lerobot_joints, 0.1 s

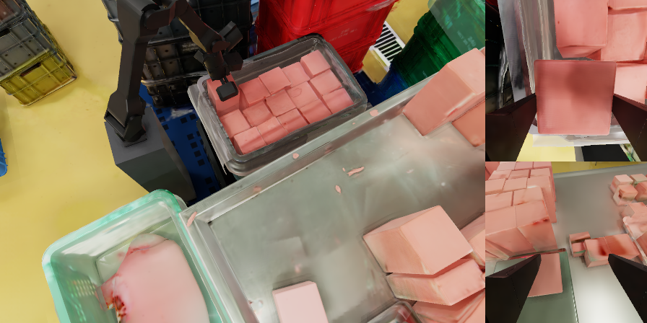R joints -1 73 85 -52 -1 1, 357 -443 270, 76 0 -64, -1 -100 -2, 86. L joints 25 122 54 -16 4 21, 306 570 -155, 12 -2 -99, 5 -100 2, 81. Camera 162 -15 759, 11 31 -94, 93 -36 -1
{"right_j1.pos": -0.6, "right_j2.pos": 73.5, "right_j3.pos": 85.0, "right_j4.pos": -51.5, "right_j5.pos": -0.7, "right_j6.pos": 0.8, "right_grip.pos": 100, "left_j1.pos": 24.7, "left_j2.pos": 122.1, "left_j3.pos": 54.5, "left_j4.pos": -16.4, "left_j5.pos": 3.9, "left_j6.pos": 21.4, "left_grip.pos": 94}

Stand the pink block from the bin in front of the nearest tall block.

{"right_j1.pos": -0.6, "right_j2.pos": 73.5, "right_j3.pos": 85.0, "right_j4.pos": -51.5, "right_j5.pos": -0.7, "right_j6.pos": 0.8, "right_grip.pos": 100, "left_j1.pos": 24.4, "left_j2.pos": 119.2, "left_j3.pos": 54.2, "left_j4.pos": -17.6, "left_j5.pos": 3.5, "left_j6.pos": 21.1, "left_grip.pos": 47}
